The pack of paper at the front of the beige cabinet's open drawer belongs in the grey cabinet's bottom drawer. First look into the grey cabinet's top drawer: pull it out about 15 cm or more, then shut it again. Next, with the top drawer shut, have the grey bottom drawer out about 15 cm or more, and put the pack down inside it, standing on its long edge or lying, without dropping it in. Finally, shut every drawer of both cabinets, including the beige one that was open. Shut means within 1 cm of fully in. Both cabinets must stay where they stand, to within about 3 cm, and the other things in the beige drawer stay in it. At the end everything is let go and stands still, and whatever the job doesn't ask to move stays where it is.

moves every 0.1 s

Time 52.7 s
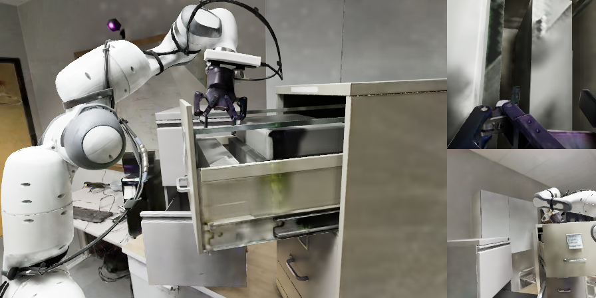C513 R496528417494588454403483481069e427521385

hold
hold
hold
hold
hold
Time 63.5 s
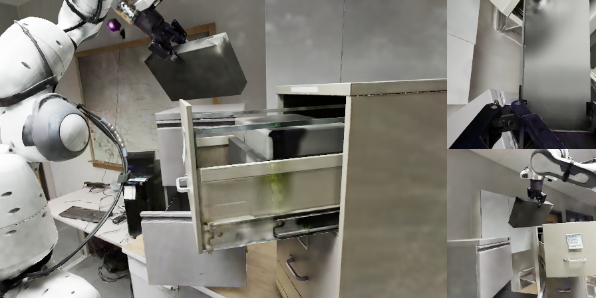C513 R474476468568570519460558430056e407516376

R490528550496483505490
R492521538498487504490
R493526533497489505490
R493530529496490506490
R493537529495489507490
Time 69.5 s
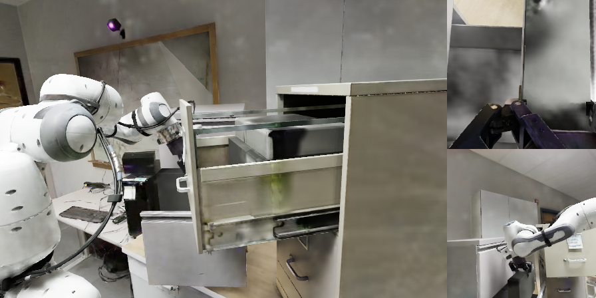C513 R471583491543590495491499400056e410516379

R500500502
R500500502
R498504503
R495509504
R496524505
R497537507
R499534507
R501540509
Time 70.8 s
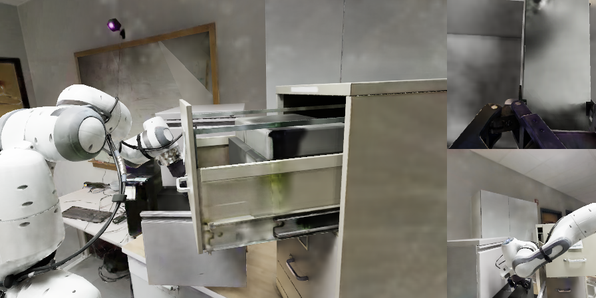C513 R469608494542590494491498400056e412518384

R506537505
R506537504
R506538503
R505543503
R504535501
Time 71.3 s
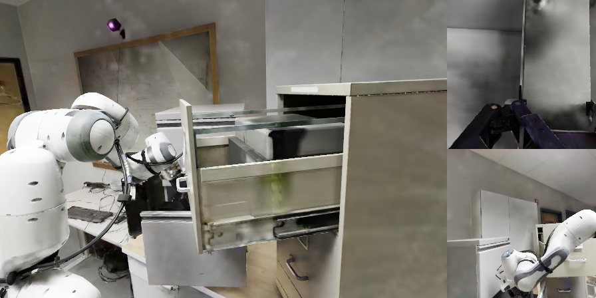C513 R469622495543590494491498400056e415519389

R504538501
R504537501
R504536501
R504534500
R503525500
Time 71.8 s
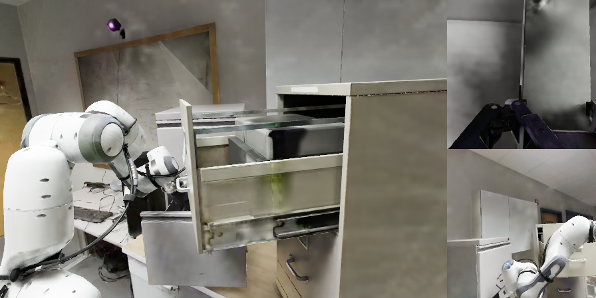C513 R469635495543590494490498400056e417522394

R503520499
R503516499
R503515499
R503514499
R502514498
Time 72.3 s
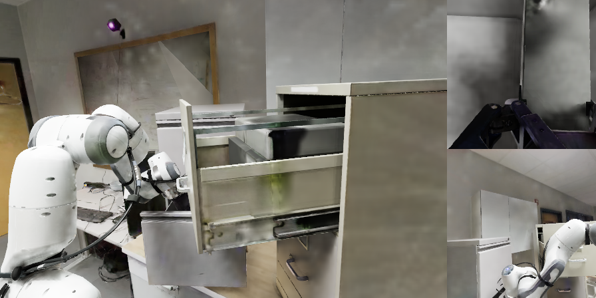C513 R469640495543590494490498400056e419523397

R502513498
R502513498
R502513498
R502510498
R501507497
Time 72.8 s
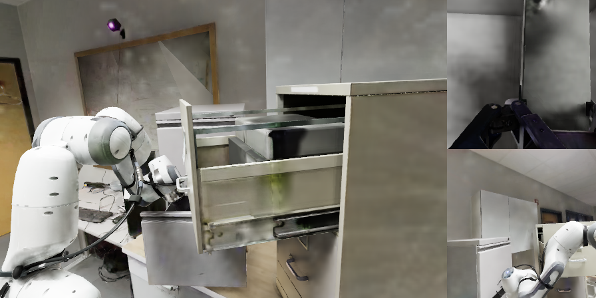C513 R470643495543590495490499400056e419524398

R501506497
R501506497
R501506497
R501506497
R501506497
R500506496
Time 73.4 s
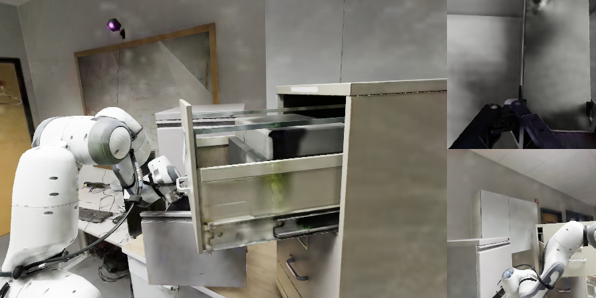C513 R470643496544589495491499400056e419524398

R500506496
R500506497
R500506497
R500506497
R500506498
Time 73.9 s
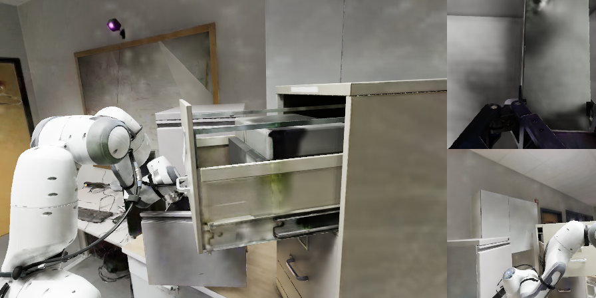C513 R470643495545589496491501400056e419523398

R500506498
R500506498499499501521
R500506498499499501521
R500506498499500501521
R499507496498500501516
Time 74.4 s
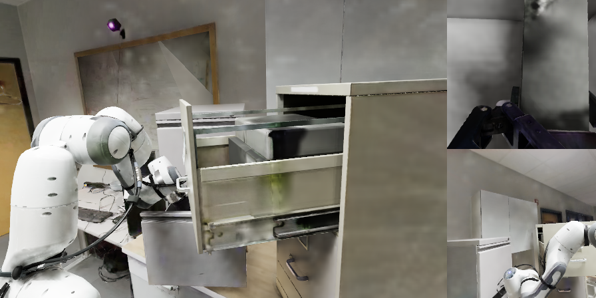C513 R471643495545589497491501400074e419523397

R495507497498500502507
R493506499
R494504501
R495503501
R497501501
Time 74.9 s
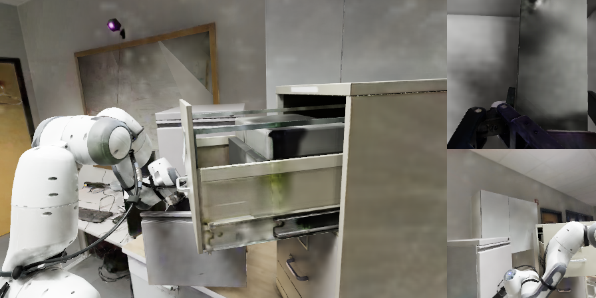C513 R470645494544590496491500400077e420524398

R498500501
hold
hold
R500499502
R500498502
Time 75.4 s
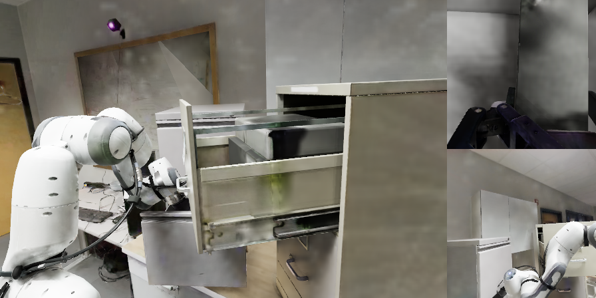C513 R470645495543590496491500400077e420524398

R501499501
hold
hold
hold
hold
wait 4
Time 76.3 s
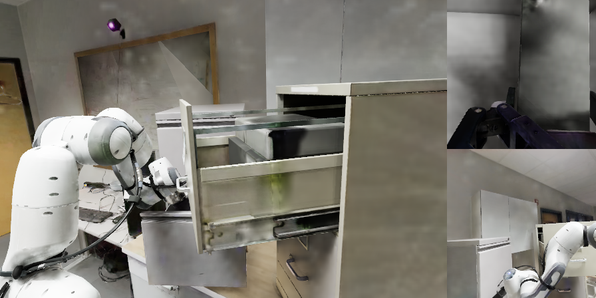C513 R470645495543590496491500400077e420524398

R500484501
R500469502
R500447502
R499431500
R491420497
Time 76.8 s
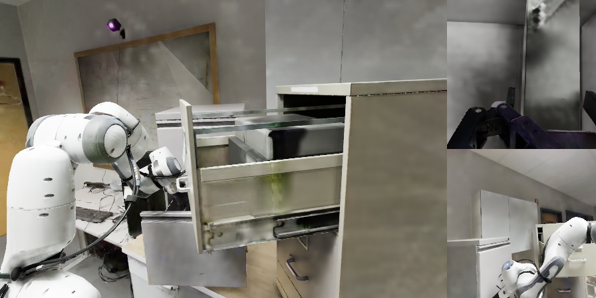C513 R471632497543590495491499400077e417522394

R483416494
R472419488502501499500
R464423483503503499500
R457434469505505499500
R453443457506506498500
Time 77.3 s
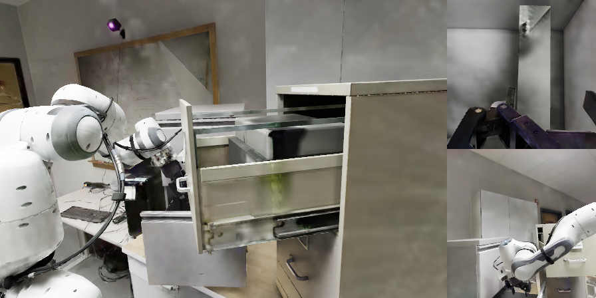C513 R460604494543590497489502401077e409517381

R462464448507507498500
R471482441507508498500
R480496440507509498500
R484503440507509498500
R484506442508509497500
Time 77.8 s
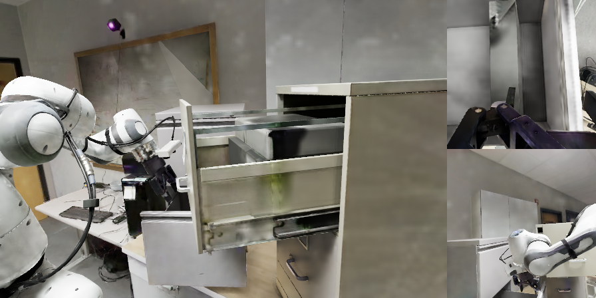C513 R450596477543590498482506402077e401515362

R484506445508508497500
R484506446509508497500
R484506447510508497500
R485506449511508497500
R484516454512508497500
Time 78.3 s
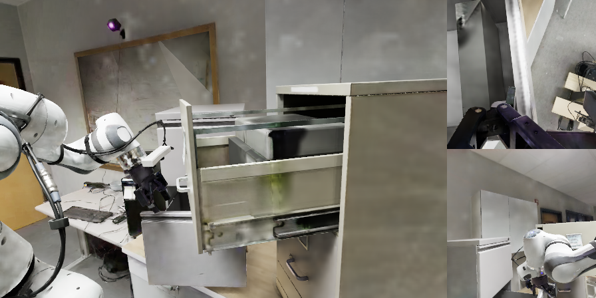C513 R443598460544590499475511404077e395518344

R483526459513509497500
R482535464513510497500
R487531473511508497500
R490536481511508498500
R493540487512508498500
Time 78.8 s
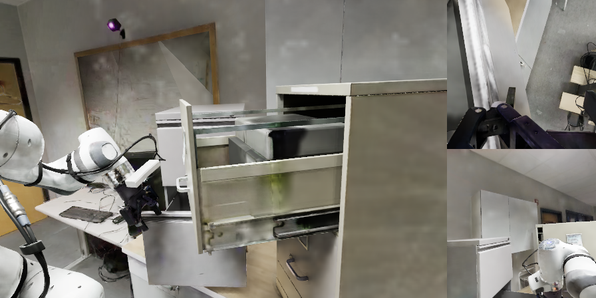C513 R437607450544590503467520408077e391522332

R493544491512509498500
R496546499511508498500
R499545508510507498500
R504534520510505497500
R510525530509504496500
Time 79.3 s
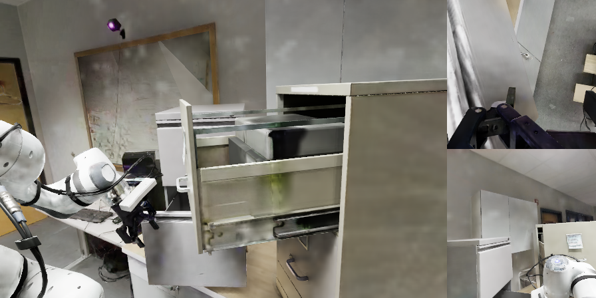C513 R434621451544589509462528412077e390522333

R512516531508503496500
R511510529506503496500
R500500500500500500500
hold
R500499498
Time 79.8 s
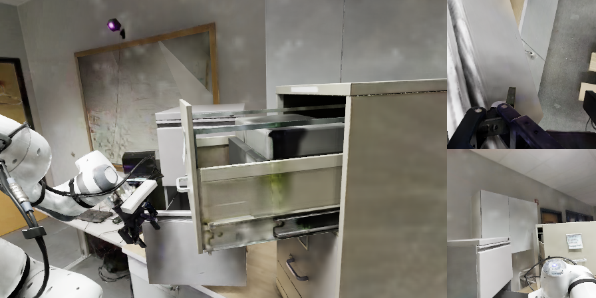C513 R433623454544589510461529413077e390520337

R501499497
R502499497
R508501503502502498500
R514504508505503496500
R515504513505503496500
R514504519506503495500
R512505529507502495500
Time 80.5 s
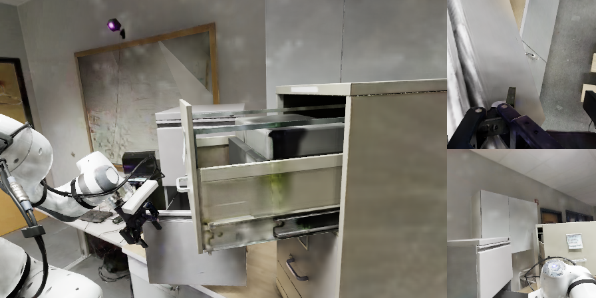C513 R435623455546588511460531414077e390520339

R510504537508501495500
R510504549510501496500
R511504558511501496500
R511504564511501496500
R509504554509500497500
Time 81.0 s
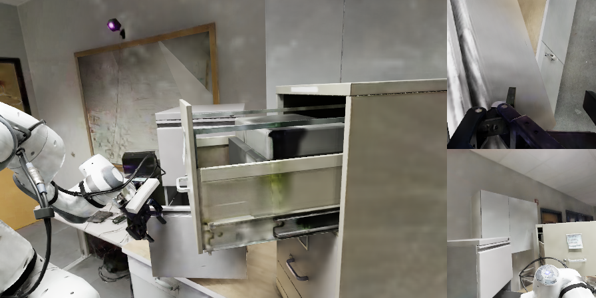C513 R437624467551584517462540417077e391517350

R508504556509500498500
R507504557510500498500
R507504561511500497500
R505504551510500498500
R505504555510499499500
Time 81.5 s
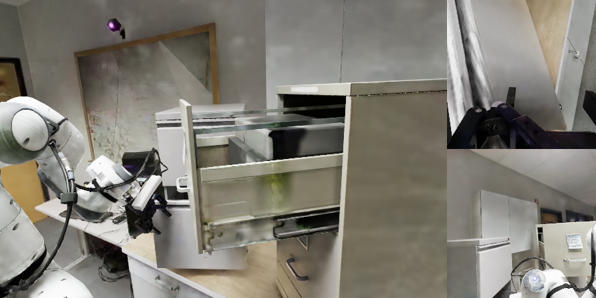C513 R439625481555580522463547420077e395515364

R505504558511499499500
R505504562512499499500
R503504553510499500500
R503504555510499500500
R503504557510499499500
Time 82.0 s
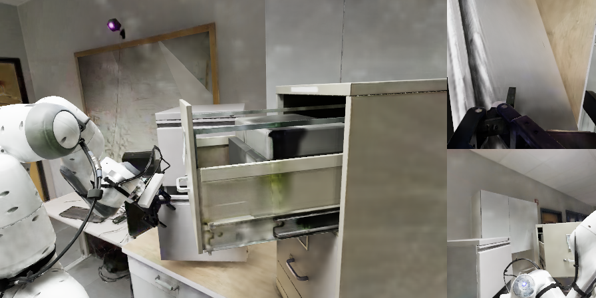C513 R441626496558576529465555424077e403516376

R504504561511499498500
R503503551509499499500
R502503553508499500500
R502503553507499500500
R502502552507499499500
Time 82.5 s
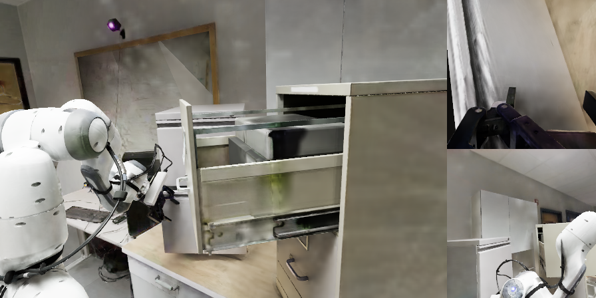C513 R443626510560572534467561428077e411518387

R502502549507499499500
R500502539506499500500
R499502531505499500500
R498501525504499500500
R497501521504499500500
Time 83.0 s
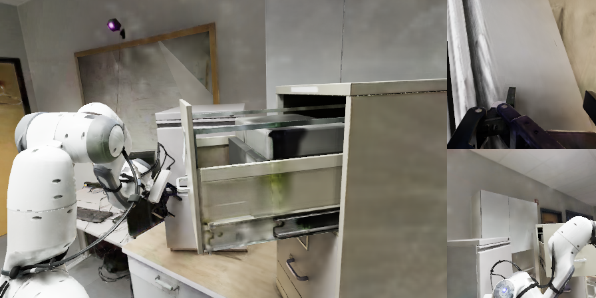C513 R444627519560571536468564430077e416522394

R496501520503499500500
R496501519503499500500
R497501520503499500500
R497501520503499500500
R497501521503498500500
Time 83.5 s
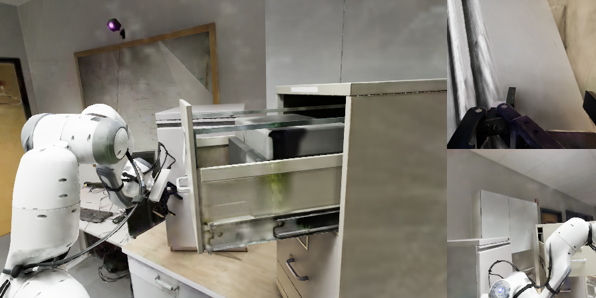C513 R445627522561571536467564430077e417523397

R497501520503498500500
R497501520503498500500
R497501521503498500500
R497500521503498500500
R496500521503497501500
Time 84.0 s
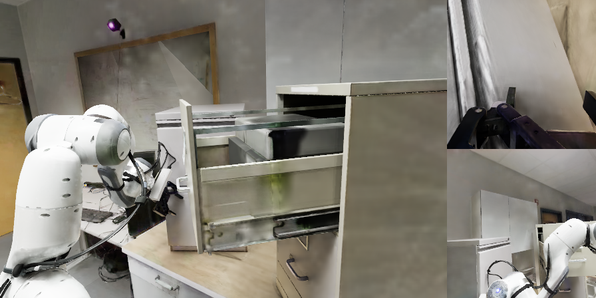C513 R445627524562571535467564430077e418523398

R496500521503497501500
R496500521503497501500
R496500521503497501500
R496500521503497501500
R496500522504497501500
R496500522504497501500
R496500522504497501500
R495500507504497501500
R494500492504497501500
R493500487504497501500
R492497472502497502500
R491492459501497502500
R492488448500498503500
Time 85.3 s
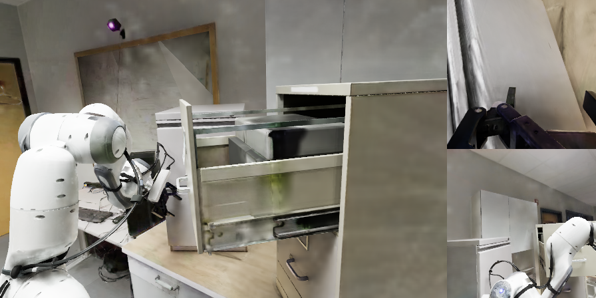C513 R444627519561571535467563430077e415522394

R492487452500498502500
R493477444499500503500
R493469436499502504500
R494456431499506505500
R496446429500508504500
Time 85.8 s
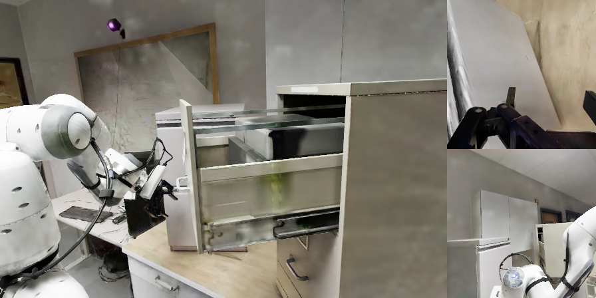C513 R442617502558576529459558430077e403516377

R497439432501510504500
R498436433501512504500
R498435436500514504500
R499436440500515505500
R500436444500516505500
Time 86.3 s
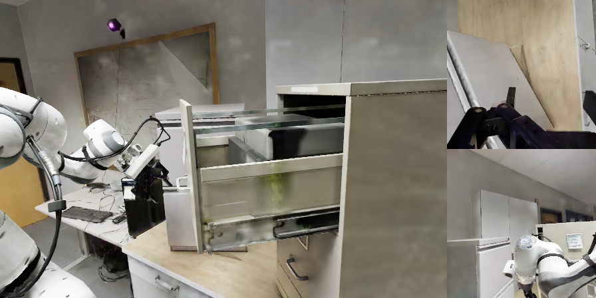C513 R441593481556581519443554438077e390517353

R501435449500517505500
R501434453500517506500
R502434456500517506500
R502434458500518507500
R503433459500518507500
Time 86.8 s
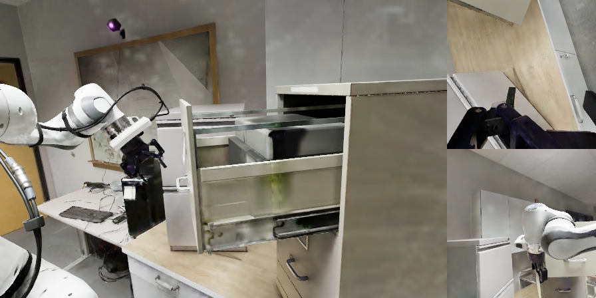C513 R440568464551586507426548452077e386520341

R504433461500518507500
R506432462500519507500
R510431464500520507500
R512430466499520507500
R520431471499520507500
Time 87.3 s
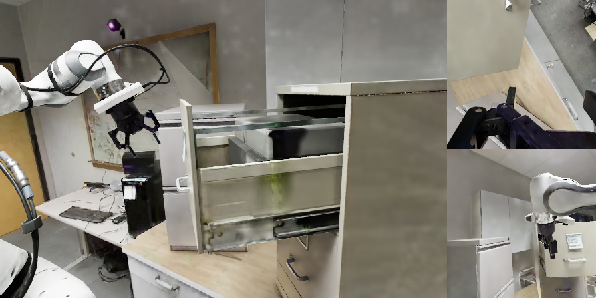C513 R441542447543590496414540469077e385520341

R527432477499520508500
R531450485499515506500
R531468492500510504500
R526483497499506502500
R522492499499504500500
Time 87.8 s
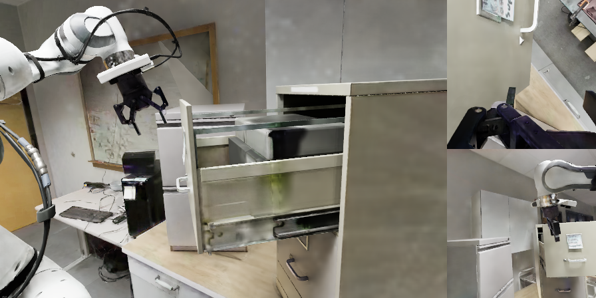C513 R449528441536593491408533480077e389517349

R519494500499503499500
R519495501500503498500
R519495501500503498500
R520495501500503498500
R521496501500503497500
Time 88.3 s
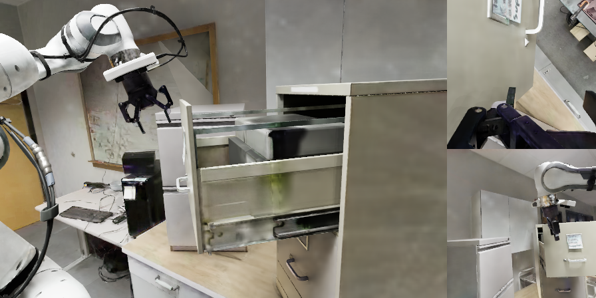C513 R452527441534593491407532480077e391517350

R521496502499503497500
R518496502499502497500
R516496502500502497500
R514495501500502496500
R513495501500503496500
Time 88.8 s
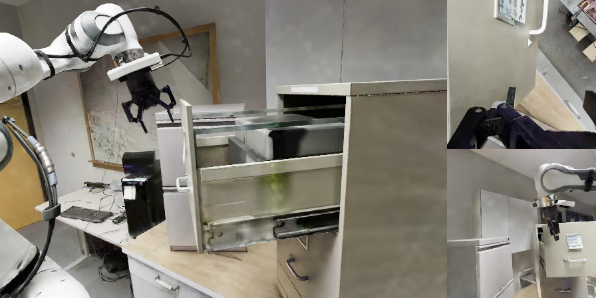C513 R453527441533594490407531480077e391517351

R513496501500503496500
R513496501500503496500
R511497501500502496500
R508498503500502497500
R504498504
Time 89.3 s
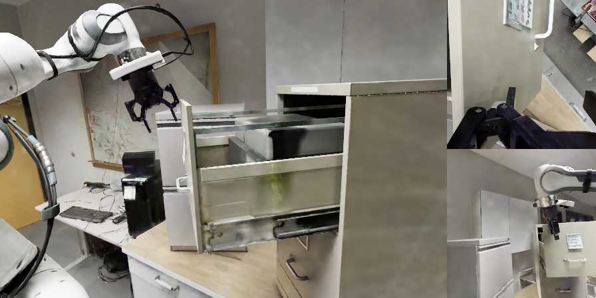C513 R456526440536593489407533482077e391516352

R502499503
R500499502
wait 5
R504501501
R508501501
R511501502
R514501502500500499500
R519501503
R524502504501500498500
R537502507501500496500
R551503510501500494500
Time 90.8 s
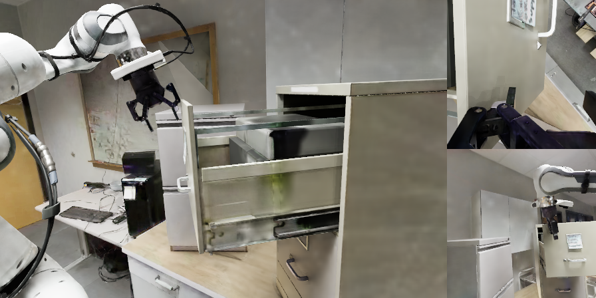C513 R458526442537592489408535482077e392516353

R564503512502500492500
R572503514502499492500
R576503514502499491500
R564502511501498493500
R562502510500498493500
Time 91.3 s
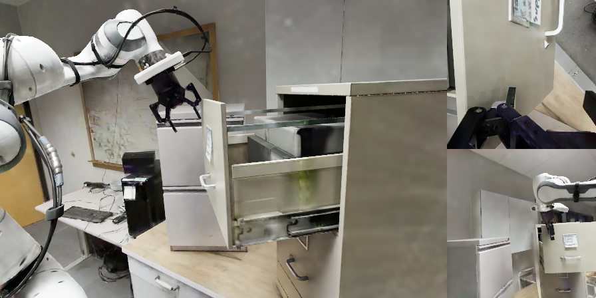C513 R475527445544589491411543485077e395515356

R560502510500497493500
R562502510500497493500
R553501508500497494500
R557501509500497493500
R560501510500497493500
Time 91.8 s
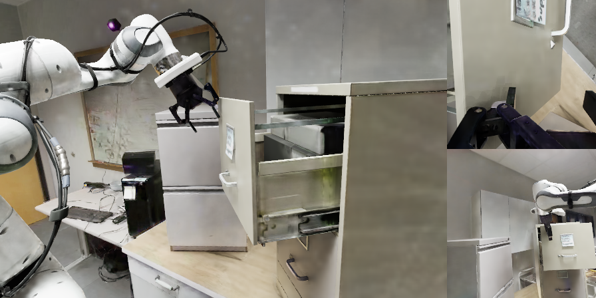C513 R489527448550586492414548486077e398515360

R565501510500497492500
R557501509500497493500
R560501509500498493500
R562501510500498493500
R565501510500498493500
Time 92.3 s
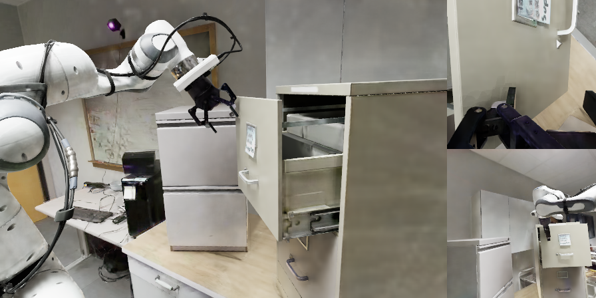C513 R504528451556583493417555487077e402515363

R556500509499498494500
R559500509499498493500
R562501509499498493500
R566501510500498492500
R557500509500498494500
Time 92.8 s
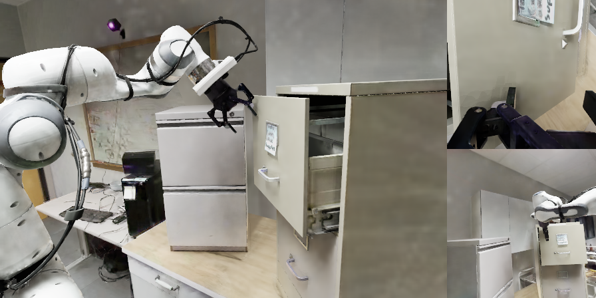C513 R519529454561579494421560488077e408515368

R560500509499498494500
R560500509499498495500
R559500509499498495500
R557500508499498495500
R548499507498498496500
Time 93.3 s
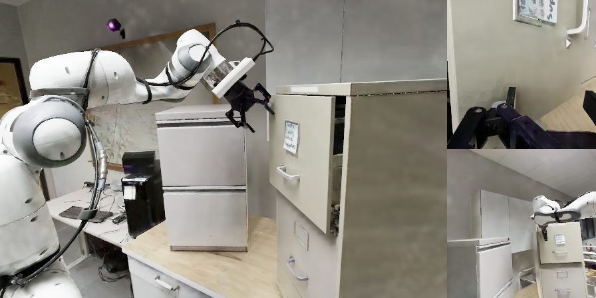C513 R533529457565576495424564488077e414516373

R540499505498498497500
R532499503498498498500
R528499502498498498500
R525499502498498498500
R525499502498498498500
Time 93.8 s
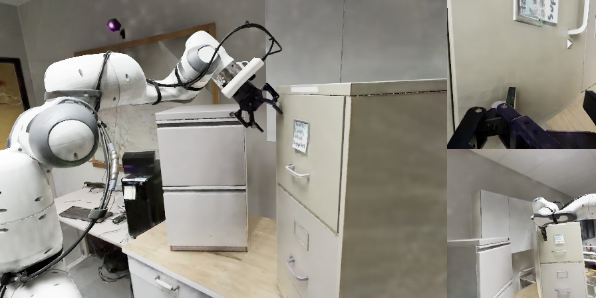C513 R538529458565576495425565488077e418517376

R526499502498498498500
R527499502498498498500
R528499503498498498500
R528499503498498498500
R529499503499498498500
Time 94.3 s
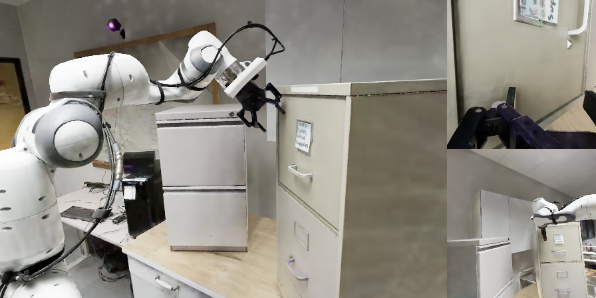C513 R540529458565576495425564488077e420517377

R532499504499498498500
R533499504499498498500
R533499504499498498500
R533499504499498498500
R533499504499498497500
R533499504499498497500
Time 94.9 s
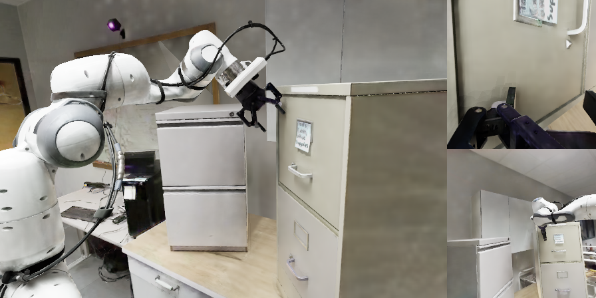C513 R540529458565576495424564488077e420517378

R533499504499498497500
R533499504499498497500
R533499504499498497500
R533499504499498497500
R519500501499498497500
R504501498499497497500
R489501495499497497500
R486502495499498497500
R473497492499498498510
R460493490499499499510
R452490490499499500509
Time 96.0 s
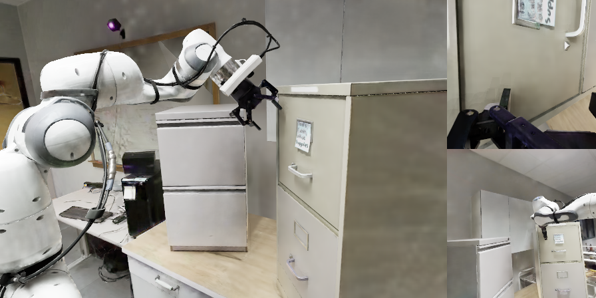C513 R536526457567574496426566486087e416516375

R456494490
R455481488
R455468487
R465473489
R475482492
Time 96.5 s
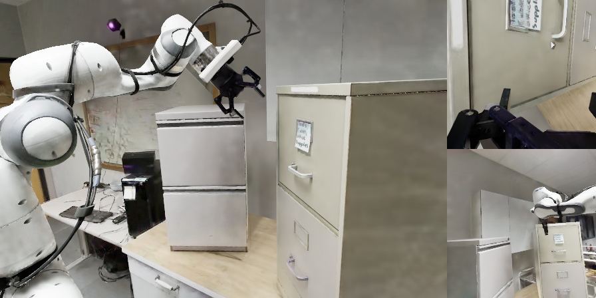C513 R523516455568573497427567487087e410515370

R486495495
R492504497
R494506498498500502500
R494506499498500502500
R495505499
